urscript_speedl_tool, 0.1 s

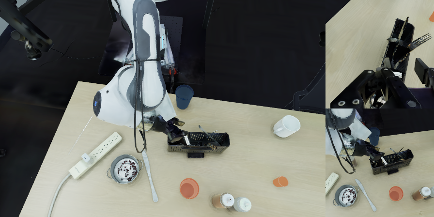R 78 691 275, 75 65 6, 26 -21 -94, 42. Camera 893, 0 89 46, 100 0 0

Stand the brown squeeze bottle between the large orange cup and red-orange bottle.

speedl(in_tool([-0.037, -0.073, -0.079, 0.15, -0.71, -0.11]), a=5)
rq_move(16)
